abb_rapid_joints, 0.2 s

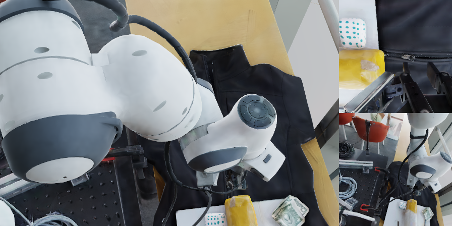R joints 5 40 2 -119 -4 159 13, 562 71 89, -1 0 -100, 5 100 0, 31. Camera 368 -222 1113, 6 42 -91, 99 -15 0
MoveAbsJ [4.9,39.8,2.0,-118.7,-4.1,158.9,12.9], vmax, fine, tool0;
g_MoveTo 30.5;

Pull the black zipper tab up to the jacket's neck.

MoveAbsJ [4.8,42.8,1.8,-117.8,-4.3,161.4,12.6], vmax, fine, tool0;
g_MoveTo 30.4;
